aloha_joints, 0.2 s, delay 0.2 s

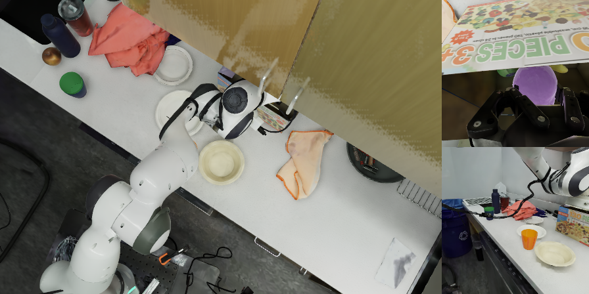R joints -12 40 -7 -85 5 161 1, 811 -274 133, 55 -22 -81, 37 93 -1, 59. Camera 295 -286 1460, 19 7 -98, 36 -93 0
[-0.214, 0.690, -0.130, -1.488, 0.087, 2.802, 0.021, 0.67]

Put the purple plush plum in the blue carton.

[-0.222, 0.810, -0.128, -1.285, 0.087, 2.623, 0.040, 0.87]
